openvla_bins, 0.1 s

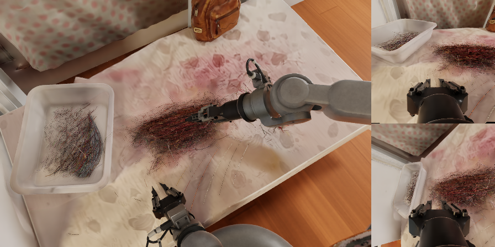R 16 -10 862, -72 16 67, 68 6 73, 24. L -85 186 915, -41 -32 85, 85 -46 24, 21. Camera 934, 0 -44 -90

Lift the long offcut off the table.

128 128 128 128 128 128 62 128 129 130 128 128 128 53
